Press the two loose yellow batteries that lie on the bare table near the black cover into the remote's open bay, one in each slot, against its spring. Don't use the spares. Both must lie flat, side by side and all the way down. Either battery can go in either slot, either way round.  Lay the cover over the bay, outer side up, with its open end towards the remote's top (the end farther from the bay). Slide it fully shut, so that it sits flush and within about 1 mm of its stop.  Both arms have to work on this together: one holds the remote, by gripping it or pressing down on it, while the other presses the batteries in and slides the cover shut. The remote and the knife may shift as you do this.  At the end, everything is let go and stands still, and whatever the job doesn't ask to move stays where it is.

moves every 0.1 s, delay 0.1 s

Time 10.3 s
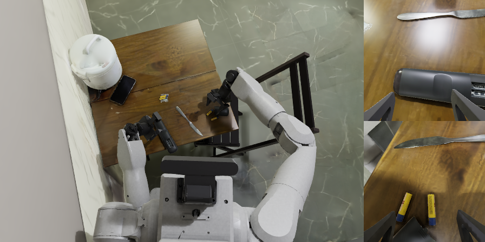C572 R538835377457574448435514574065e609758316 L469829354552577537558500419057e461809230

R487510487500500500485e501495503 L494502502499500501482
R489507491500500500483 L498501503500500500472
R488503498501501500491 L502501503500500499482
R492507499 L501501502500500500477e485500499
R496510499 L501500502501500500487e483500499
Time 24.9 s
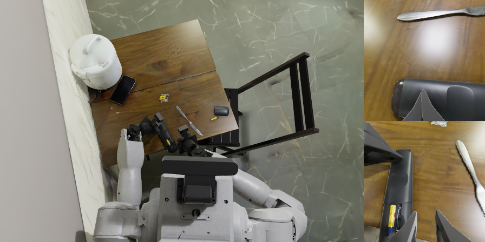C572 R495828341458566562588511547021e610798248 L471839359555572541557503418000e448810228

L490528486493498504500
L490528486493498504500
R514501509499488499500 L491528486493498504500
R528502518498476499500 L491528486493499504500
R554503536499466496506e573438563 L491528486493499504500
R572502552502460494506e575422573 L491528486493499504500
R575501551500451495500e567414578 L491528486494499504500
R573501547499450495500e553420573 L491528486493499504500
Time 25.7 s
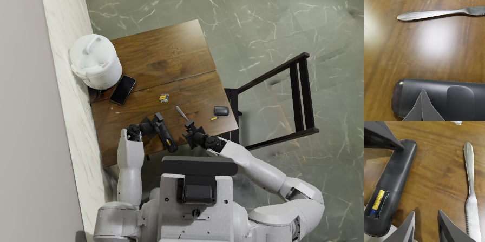C572 R503829346440567543568514572026e624786260 L471839359555572541557503418000e448810228

R577500546499451494500e545424567 L492528486493499504500
R584501550499449493500e536427566 L491528486493498504500
R586500550500452492500e528434561 L491528486493498504500
R591501552500449492500e517439563 L491528486493498504500
R586501545499453491500e511448556 L491528486493498504500
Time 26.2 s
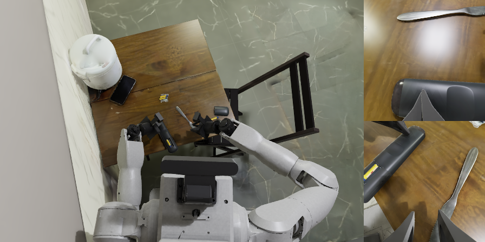C572 R513831353427567517534514593026e633773275 L471839359555572541557503418000e448810228

R593506548500448490500e498454560 L491528486493499504500
R598510553500444490500e485461566 L492528486493499504500
R590510550501449490500e479469560 L491528486493498504500
R580509545501456490500e475476554 L491528486493498504500
R558504534501469492500e480483540 L491528486493498504500
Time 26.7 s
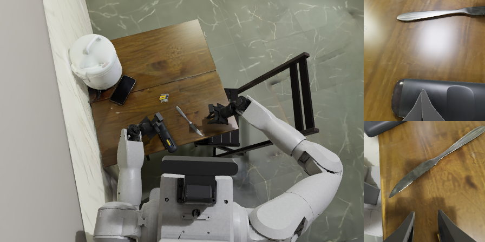C572 R535835364431570480486514598026e633762290 L471839359555572541557503418000e448810228

R534500525502484495500e487489524 L491528486493499504500
R510496515502497498500 L491528486493499504500
R497498501 L491529486493498504500
R499503496 L491528486493498504500
R500502498 L491528486493499504500
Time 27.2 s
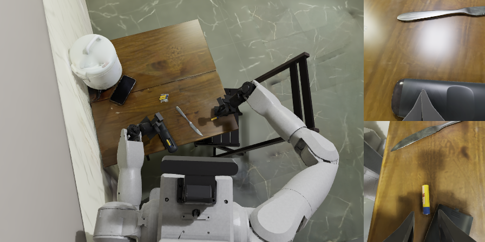C572 R547835372441574468467513593026e629758300 L471839359555572541557503418000e448810228

L491528486493499504500
L491528486493498504500
L491528486493498504500
R493503496 L491528486493499504500
R486506492 L492528486493499504500
R480509488 L491528486493498504500
R477510486 L490528486493498505500
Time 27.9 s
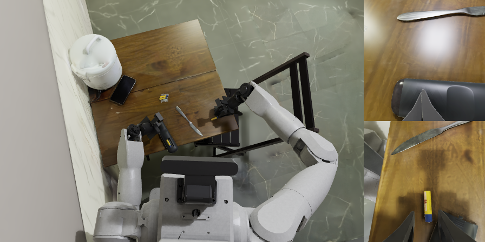C572 R544836370441574468467514593026e628759300 L471839359555572541557503418000e448810228

R480511488 L491528486493499504500
R484511492 L490529486493498504500
R492511497 L490528486493498504500
R498511499 L491528486493499504500
R502511502 L492528486493499504500
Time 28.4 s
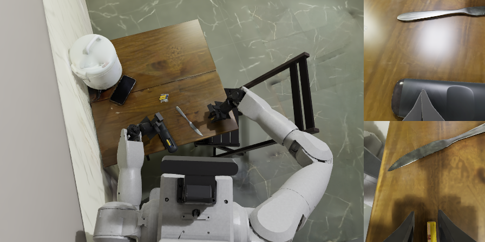C572 R536841365441574467466515593026e625762300 L471839359555572541557503418000e448810228

R504511503 L492528486493499504500
R503508502 L491528486493498505500
R501506501 L490528486493498504500
R501505501 L490528486493498504500
R501505501 L491528486493499504500
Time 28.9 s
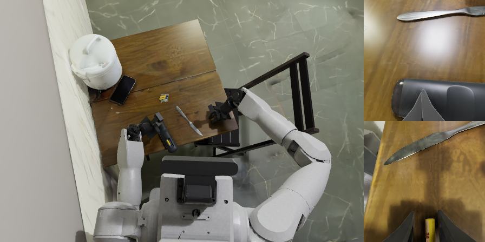C572 R537844366441573466465514593026e624763300 L471839359555572541557503418000e448810228

R500505501 L491528486493499504500
R501505501 L491528486493498504500
R500505501 L491528486493498504500
R500505501 L491528486493499505500
R501505501 L491528486493499504500
R501505501 L490528486493498504500
R500505501501501500473 L491528486493498504500
R501505501501501500473 L491528486493499504500
R501505499500500499487 L491528486493499504500
R501504499500500499491 L491528486493498504500
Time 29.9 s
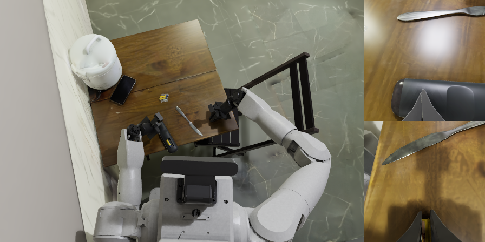C572 R537844366440573467465513593009e624763300 L471839359555572541557503418000e448810228

R501504499500500499492 L491528486493498505500
R501504499500500499491 L491528486493499504500
R499495498 L490528486493499504500
R497486497500502500492 L490528486493498505500
R488478494502509502492 L491528486493498504500
R480473493503515504492 L490528486493498504500
R473476487504523506492 L491528486493499504500
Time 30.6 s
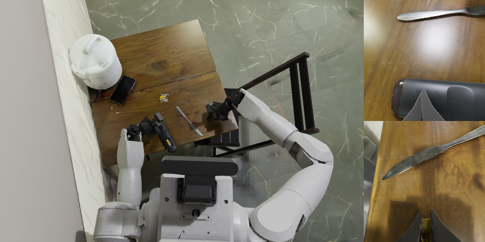C572 R532839365438574474473512596009e627763297 L471839359555572541557503418000e448810228

R465481482505530507492 L491528486493499504500
R465486474503528507492 L491528486493498504500
R477494476500518504492 L491528486493499504500
R478493480501516505492 L491528486493499504500
R483489494503515504492 L491528486493498504500
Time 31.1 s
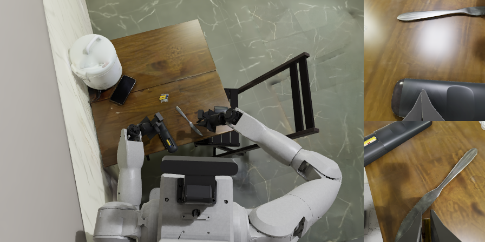C572 R518833358428569509516504599009e634768282 L471839359555572541557503418000e448810228

R476486490503516505492 L491528486493498504500
R479492489502514504492 L491528486493499504500
R474493484502516505492 L491528486493499504500
R476495485501514505492 L491528486493499504500
R470495483502516506492 L491528486493499505500
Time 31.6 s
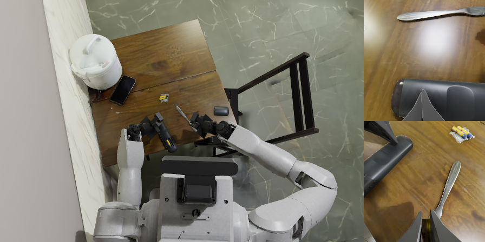C572 R508829356431563536545498589009e631776272 L471839359555572541557503418000e448810228

R474496486502515505492 L491528486493499504500
R468494486502517506492 L490528486493498504500
R472497485501514505492 L490528486493498504500
R467498483502517506492 L491528486493499504500
R474497487502514505492 L492528486493499504500
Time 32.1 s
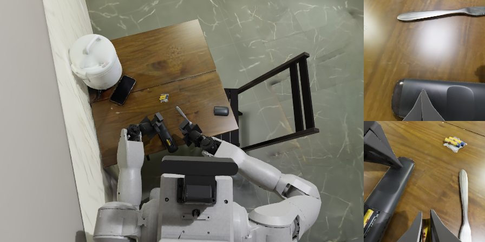C572 R496829351442557558569497572009e619790261 L471839359555572541557503418000e448810228

R471497487502516506492 L492528486493499504500
R473496488502514506492 L491528486493498504500
R474498488502515505492 L490528486493498504500
R474503486502515505492 L491528486493499504500
R485508490501510503492 L492528486493499504500
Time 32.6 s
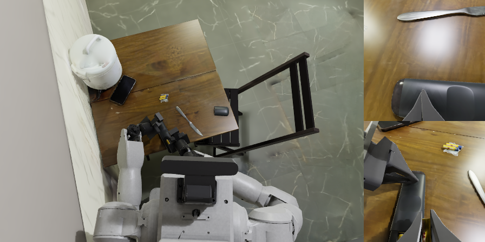C572 R484828346457549575586498550009e603801251 L471839359555572541557503418000e448810228

R491510490499503503492 L491528486493499504500
R502508497 L491528486493498504500
R508504505 L491528486493498504500
R506500505e499501495 L491528486493499504500
R504498505e498501495 L491528486493499504500
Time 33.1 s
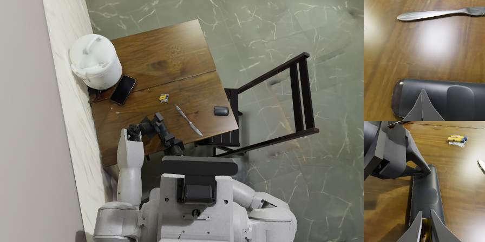C572 R480832341459548578589501546009e596804245 L471839359555572541557503418000e448810228

R502499503 L491528486493499504500
L491528486493498504500
R500499502 L491528486493498504500
R500499502 L491528486493499504500
R501499502 L491528486493499504500
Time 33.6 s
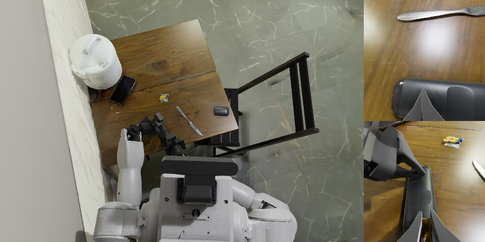C572 R481832342460548578589501545009e596804244 L471839359555572541557503418000e448810228

L491528486493499504500
L491528486493499504500
R500504500 L491528486493499504500
R500508500 L491528486493499504500
R500512499 L491528486493498504500
R500511499 L491528486493498504500
R501511496499500498492 L491528486493499504500
R503512495497500497492 L491528486493499504500
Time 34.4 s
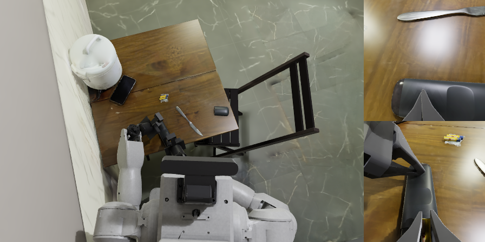C572 R481835342460547578589501545009e596804244 L471839359555572541557503418000e448810228

R504510494497500498492 L491528486493499504500
R504509493496500498492 L491528486493499505500
R504509492495500498492 L491528486493499504500
R503509492496500497492e497501491 L490528486494498504500
R502508494497500498492e497501491 L490528486493498505500
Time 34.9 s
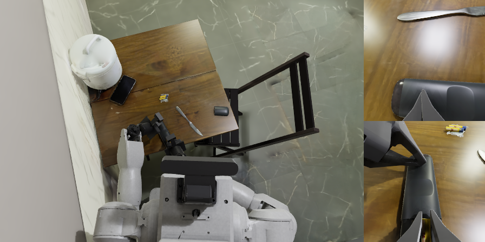C572 R482837341461551576589501545009e596805243 L471839359555572541557503418000e448810228

R502508493 L492528486493499504500
R502507494 L490528486493499504500
R502507495 L490528486493498505500
R502507495 L491528486493498505500
R502507495 L490528486493499504500
R502507495 L490528486493499504500
R502507495 L490528486493498505500
R502506496499500499514 L491528486493499504500
R502506496499500499507 L490528486493499504500
R501506496499499499505 L490528486493498505500
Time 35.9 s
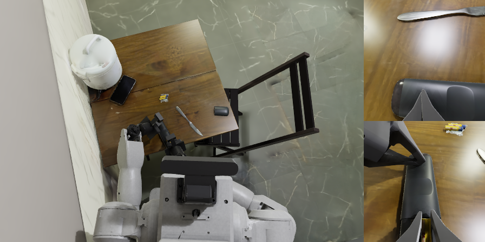C572 R482837341462552576590501544013e595805241 L471839359555572541557503418000e448810228

R500506495 L491528486493499505500
R500506495 L490528486493499504500
R500506495 L490528486493498504500
R498500498 L490528486493498504500
R496495500 L491528486493499504500
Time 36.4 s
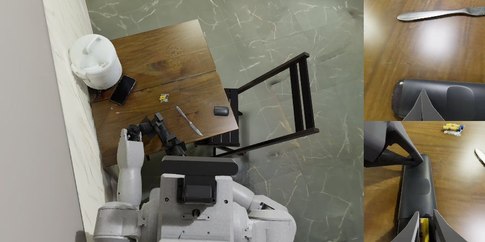C572 R482837341462552577590500544016e594805242 L471839359555572541557503418000e448810228

R494488506495499497500 L492528486493499504500
R492480513493498496500 L491528486493499504500
R490479514494498497500 L491528486493499504500
R491478516497499499500 L491528486493499504500
R494485512 L491528486493498504500
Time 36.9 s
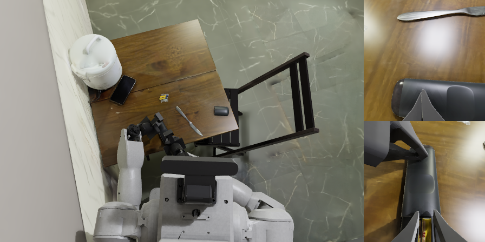C572 R481837341464565567588499548016e591806245 L471839359555572541557503418000e448810228

R497491508 L491528486493498504500
R498495506 L491528486493499504500
R499496505 L491528486493499504500
R499496505 L491528486493499504500
R499494505 L491528486493499504500
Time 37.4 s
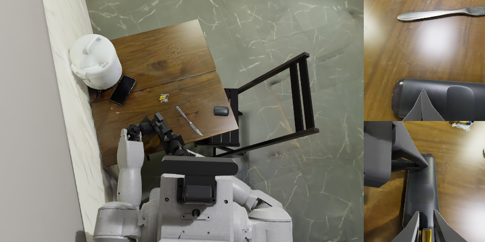C572 R480835343464566566588500548016e590806246 L471839359555572541557503418000e448810228

R499494505 L491528486493499504500
R499494505 L491528486493499504500
R498493505 L491528486493499504500
R499495504 L491528486493498505500
R499496502 L491528486493498504500
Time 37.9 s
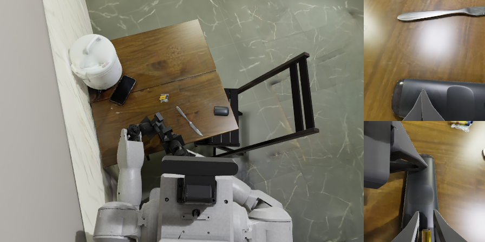C572 R480835344464565567588500548016e590806246 L471839359555572541557503418000e448810228

R499498501 L490528486493498504500
L490528486493499505500
L491528486493499504500
L490528486493498504500
R500499501500500500492 L491528486493499504500
R500500500500500500492 L491528486493499504500
R500502500 L491528486493499505500
R500503499 L491528486493499504500
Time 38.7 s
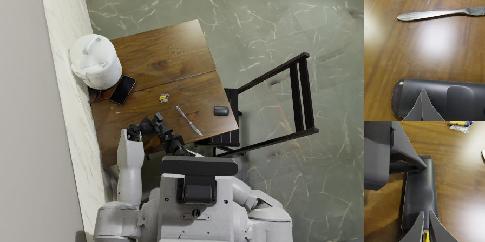C572 R480834344464564567588500547006e590806246 L471839359555572541557503418000e448810228

R501505497 L490528486493498504500
R502508496 L490528486493498505500
R502510495 L491528486493499504500
R504511495 L490528486493498504500
R504512493 L490528486493498504500
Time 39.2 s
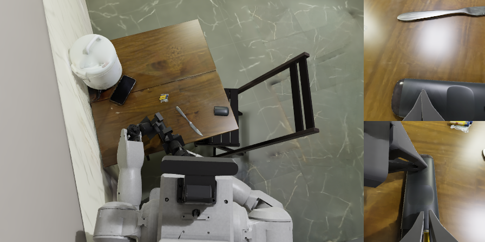C572 R480836343464564568588500547006e590806246 L471839359555572541557503418000e448810228

R504512493 L491529486493499504500
R505514492 L492528486493499504500
R506517490 L491528486493499504500
R507519487497499498500 L491528486493499504500
R508521485497499497500 L491528486493499504500
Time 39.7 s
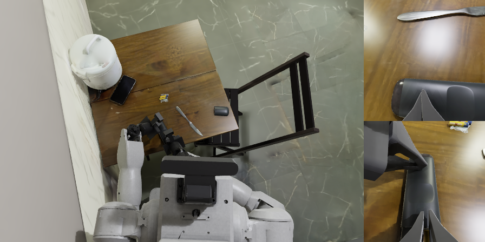C572 R480836343462560570588501547006e592806245 L471839359555572541557503418000e448810228

R509521485497499497500 L491528486493499504500
R510523483496499496500 L491528486493499504500
R512525481495499496500 L491528486493499504500
R512525479496500496500 L491528486493499504500
R511524481496500495494 L491528486493498504500
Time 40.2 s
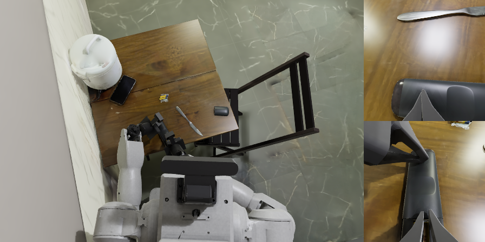C572 R481838341461559571588502547006e594805243 L471839359555572541557503418000e448810228

R511524481495499495494 L491528486493498505500
R510521486495499495500 L491528486493499505500
R510520488495500495500e502499490 L490528486493499504500
R507509493495500495500e498501493 L490529486493498505500
R504498497496500495500 L490528486493498505500
